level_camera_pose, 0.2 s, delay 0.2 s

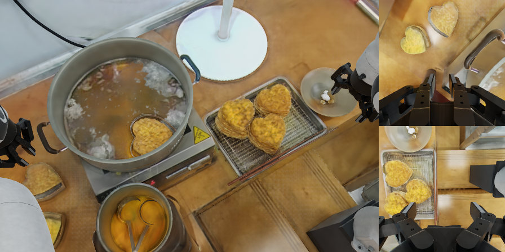R 404 756 384, 3 100 -3, 50 -4 -87, 85. L -411 792 259, 8 99 -13, 38 9 92, 24. Camera 1182, 0 92 40, 100 0 0
R601689346503600497550496413085 L397698315508599487538509592024

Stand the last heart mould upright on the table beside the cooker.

L411698319510598486549508587023
